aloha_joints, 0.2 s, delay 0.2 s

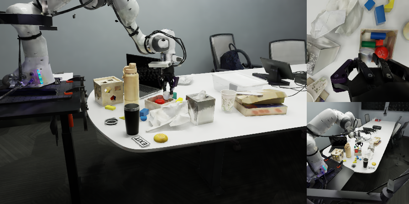R joints -23 58 21 -86 -45 134 -11, 674 -94 106, -4 -20 -98, -55 83 -15, 45. Camera 231 -1378 559, 25 90 -35, 96 -27 0
[-0.397, 1.020, 0.363, -1.506, -0.784, 2.338, -0.193, 0.51]

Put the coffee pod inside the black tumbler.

[-0.400, 0.844, 0.366, -1.550, -0.747, 1.870, -0.354, 0.06]
